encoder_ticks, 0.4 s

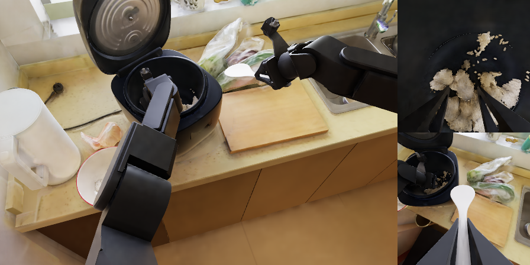R joints -82 50 85 -98 -87 -24 47, 557 -212 278, 59 29 -75, 41 -91 -3, 16. L joints 64 12 -39 21 42 37 -58, 667 33 83, 34 0 -94, 24 -97 9, 53. Camera 113 71 773, 54 -15 -83, -27 -96 0
1118,2618,3020,931,1058,1777,2582,16,2776,2181,1607,2285,2523,2464,1392,53

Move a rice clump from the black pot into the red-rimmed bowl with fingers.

1118,2618,3020,931,1058,1777,2582,0,2775,2170,1570,2288,2502,2362,1392,49
